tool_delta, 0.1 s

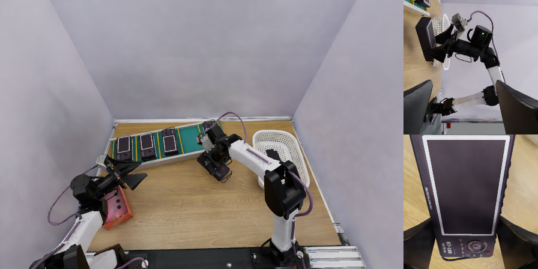R 63 801 437, -27 93 24, 70 2 72, 76. L -245 649 346, 68 2 74, 0 -100 3, 86. Camera 887, 0 78 62, 100 1 0

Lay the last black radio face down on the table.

R518465444523523530485 L500500500
